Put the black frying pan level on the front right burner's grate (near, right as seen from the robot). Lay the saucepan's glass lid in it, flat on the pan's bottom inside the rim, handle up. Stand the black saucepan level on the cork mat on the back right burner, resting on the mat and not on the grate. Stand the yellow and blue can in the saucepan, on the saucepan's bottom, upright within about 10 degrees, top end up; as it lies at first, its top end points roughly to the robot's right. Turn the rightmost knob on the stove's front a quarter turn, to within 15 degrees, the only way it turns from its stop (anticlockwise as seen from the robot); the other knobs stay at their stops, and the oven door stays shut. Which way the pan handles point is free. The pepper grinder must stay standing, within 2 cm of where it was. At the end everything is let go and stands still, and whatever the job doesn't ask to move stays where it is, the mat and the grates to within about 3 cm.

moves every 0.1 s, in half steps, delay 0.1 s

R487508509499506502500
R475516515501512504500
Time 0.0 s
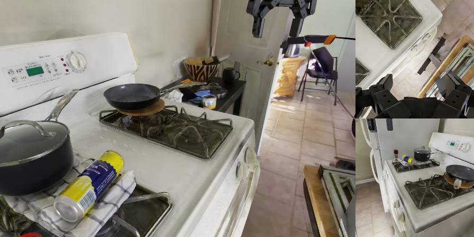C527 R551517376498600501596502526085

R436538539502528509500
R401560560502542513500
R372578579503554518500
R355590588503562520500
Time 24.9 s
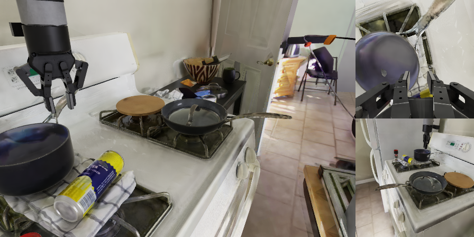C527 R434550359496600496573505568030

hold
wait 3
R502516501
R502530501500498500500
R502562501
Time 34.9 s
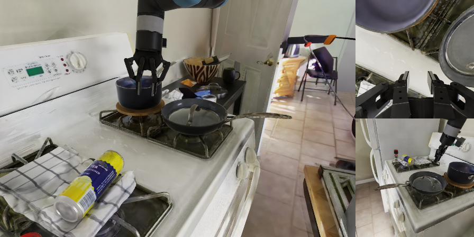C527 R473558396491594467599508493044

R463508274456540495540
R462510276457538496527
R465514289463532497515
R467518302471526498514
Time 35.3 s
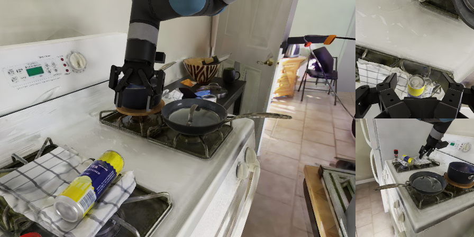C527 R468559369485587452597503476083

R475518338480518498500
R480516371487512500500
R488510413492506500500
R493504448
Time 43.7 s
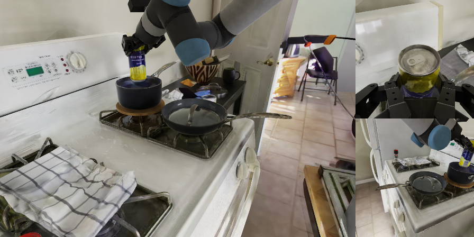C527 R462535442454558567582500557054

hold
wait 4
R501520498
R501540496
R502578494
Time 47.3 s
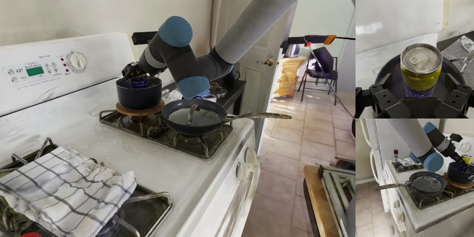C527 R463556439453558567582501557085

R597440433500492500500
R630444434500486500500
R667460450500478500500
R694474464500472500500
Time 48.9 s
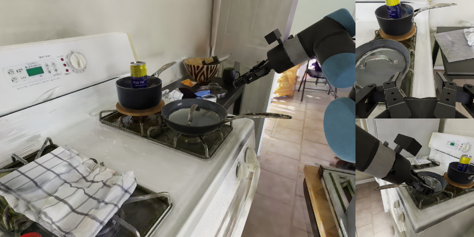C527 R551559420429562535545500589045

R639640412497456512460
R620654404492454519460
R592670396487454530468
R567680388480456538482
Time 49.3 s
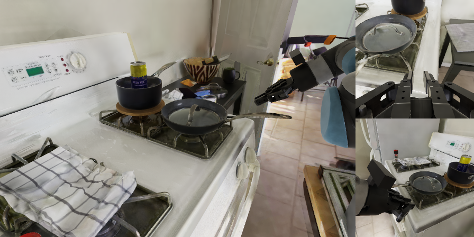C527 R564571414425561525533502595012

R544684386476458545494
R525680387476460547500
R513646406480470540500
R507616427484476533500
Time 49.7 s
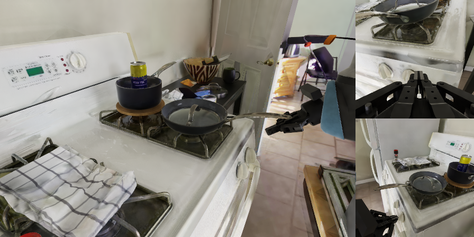C527 R571596400412548503512516598001

R504578451489484522500
R502548471494490513499
R503526484496494507499
R502514494
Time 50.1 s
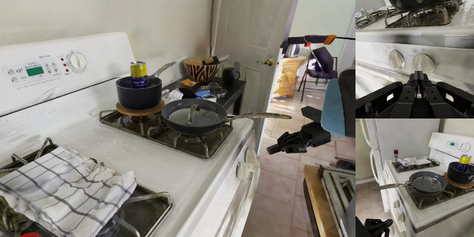C527 R572604395409541495505521598001

R502506499
R502504501
hold
hold
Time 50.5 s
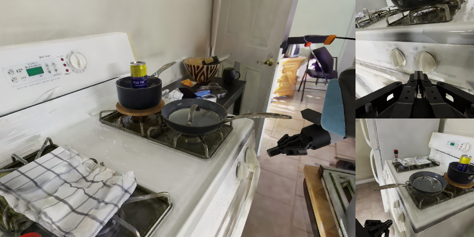C527 R572605394408540494503522598001

hold
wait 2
R493504494484508497499
R486510490466516496499
R474520482435530495499
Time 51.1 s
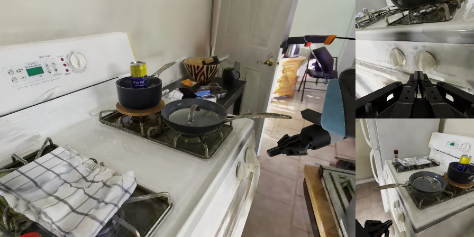C527 R572606394409540494505525597001

R462530474410540494499
R453536469387550494499
R446542465373556491499
R444540471377556493499
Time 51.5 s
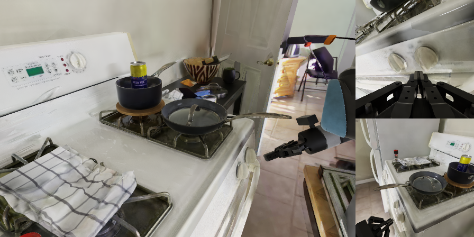C527 R568609391409540494521559578001

R444538477385552493499
R449530489407542495499
R452524498428532497499
R468518509463516499499
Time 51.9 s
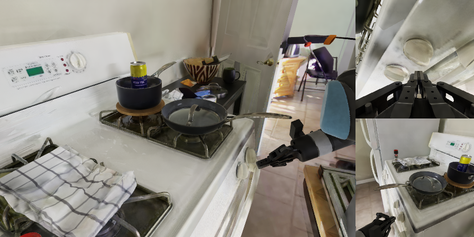C527 R561614389409541495536585539001

R485512516494502500499
R498510522518492501499
R507508525537484503499
R513506527555476504499
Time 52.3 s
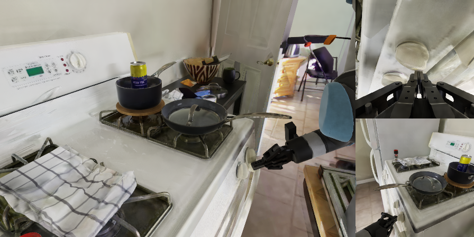C527 R560616391409540494536586537001

R516504530570470504499
R518502530584464504499
R518500532593460505499
R518496532598458506499
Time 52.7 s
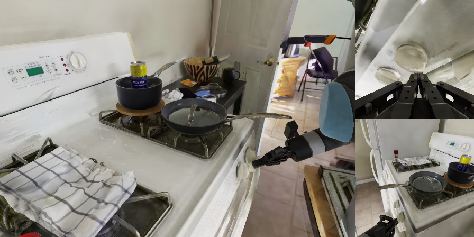C527 R561616393409540494529574560001

R518494532601456505499
R516490532605454506499
R516486532609452505499
R512484529598458506499
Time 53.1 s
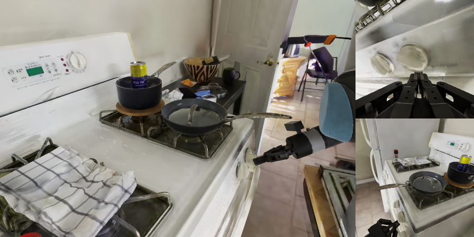C527 R563616397409540494511539592001

R510484524586462505499
R508488517560474503499
R505492512539484503499
R502494507520492502499
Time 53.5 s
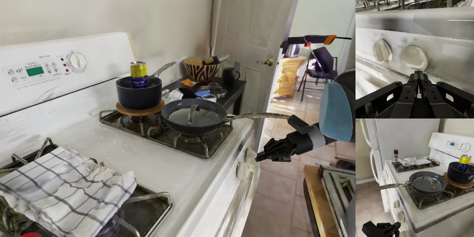C527 R564614400409540494498509600001

R501496504510496501499
R501498504
hold
hold
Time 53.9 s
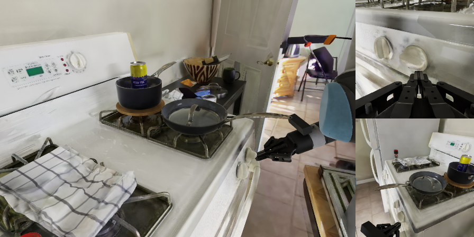C527 R565614400409540494495503600001

hold
hold
R511498499
R521498498
R558482494500500500540
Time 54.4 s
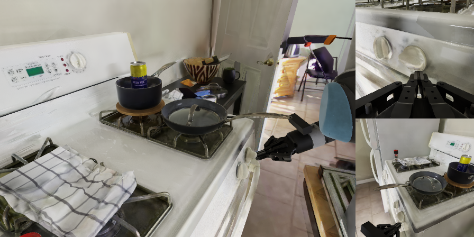C527 R565614401409540495495502600001

R590468491500500500540
R606458488500500500540
R611452485500500500540
R586462486500500500540
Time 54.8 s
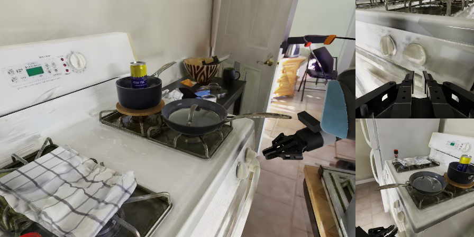C527 R575610400409540495495502600028

R557474490500500500540
R533486493500500500540
R516492494500500500540
R507498496500500500531
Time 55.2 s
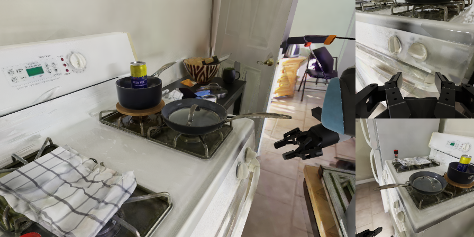C527 R582607399409540495495502600067

R505498497500500500518
R502500499500500500505
hold
hold
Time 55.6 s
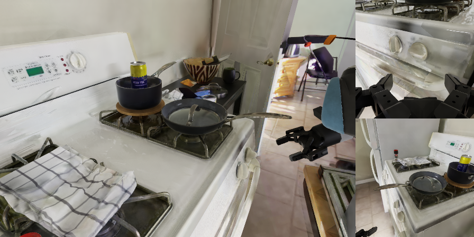C527 R583607399409540495495502600085

hold
hold
hold
hold
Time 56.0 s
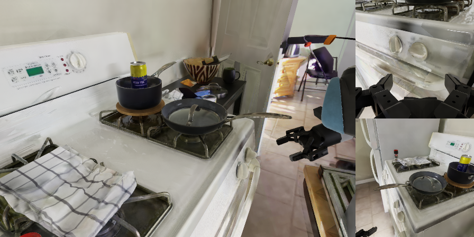C527 R583607399409541495495502600085

hold
hold
hold
hold
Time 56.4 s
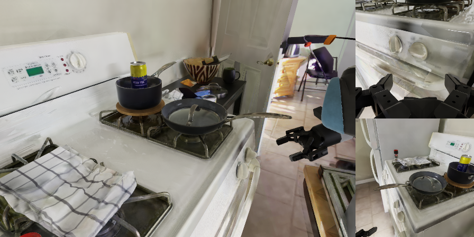C527 R583607399409541495495502600085

hold
hold
hold
hold
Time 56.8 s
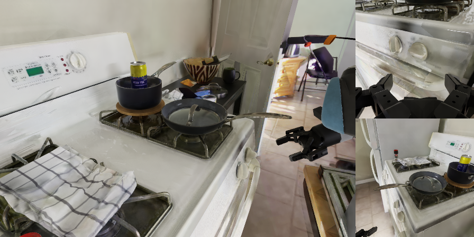C527 R583607399409540495495502600085

done
